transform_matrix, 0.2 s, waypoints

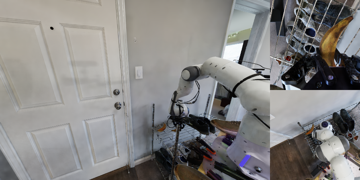R 445 -228 -190, -9 0 -100, 99 8 -8, 36. Camera 52 611 516, 80 -54 -27, -57 -82 -4
matrix: -0.080 0.993 -0.085 0.445 0.997 0.080 0.003 -0.228 0.010 -0.085 -0.996 -0.190; gripper: 0.036

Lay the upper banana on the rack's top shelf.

matrix: -0.085 0.994 -0.067 0.449 0.996 0.085 -0.003 -0.228 0.002 -0.067 -0.998 -0.195
